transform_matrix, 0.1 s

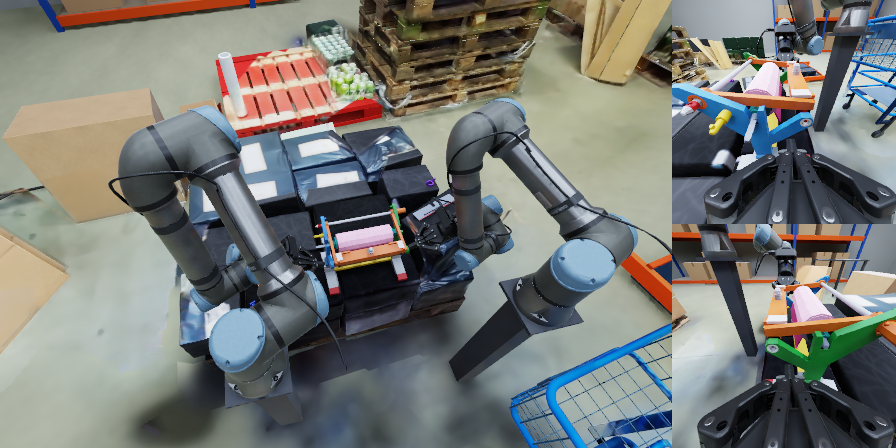R 334 -165 132, 0 86 -50, 100 1 1, 0. L 332 177 132, 0 -86 -50, -100 0 0, 0. Camera -264 245 1146, 59 -12 -79, -22 -98 -1
right matrix: -0.012 1.000 -0.002 0.334 0.505 0.008 0.863 -0.165 0.863 0.009 -0.505 0.132; gripper: 0.000
left matrix: -0.002 -1.000 0.004 0.332 -0.502 -0.002 -0.865 0.177 0.865 -0.004 -0.502 0.132; gripper: 0.000

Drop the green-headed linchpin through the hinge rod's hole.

right matrix: -0.012 1.000 -0.002 0.334 0.503 0.007 0.864 -0.169 0.864 0.009 -0.503 0.133
left matrix: -0.004 -1.000 0.005 0.332 -0.504 -0.002 -0.864 0.182 0.864 -0.006 -0.504 0.133
